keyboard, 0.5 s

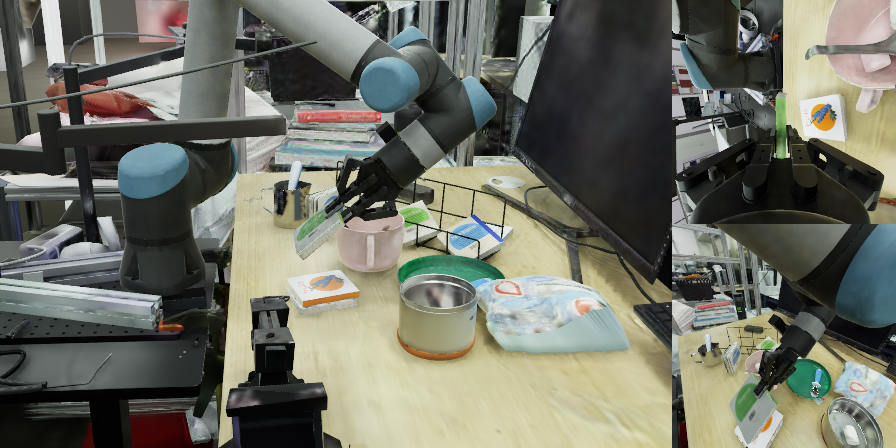R 2 436 1146, -77 63 -10, 63 78 7, 12. Camera 586, 0 37 93, 100 0 0

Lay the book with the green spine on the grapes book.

> r1 w2 x12
